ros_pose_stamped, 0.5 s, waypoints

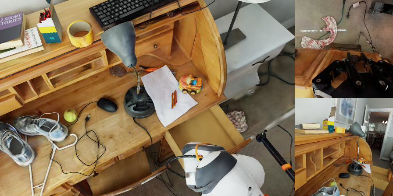R 207 -430 39, 19 -11 -98, -16 98 -14, 31. Camera 32 -61 1311, 46 -16 -87, -33 -94 0
pose: {position: {x: 0.2066, y: -0.4296, z: 0.0391}, orientation: {x: -0.085, y: 0.990, z: -0.061, w: 0.093}}
gripper: {position: 0.0309}

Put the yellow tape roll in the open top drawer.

pose: {position: {x: 0.2092, y: -0.4287, z: 0.0411}, orientation: {x: -0.084, y: 0.990, z: -0.062, w: 0.092}}
gripper: {position: 0.0546}
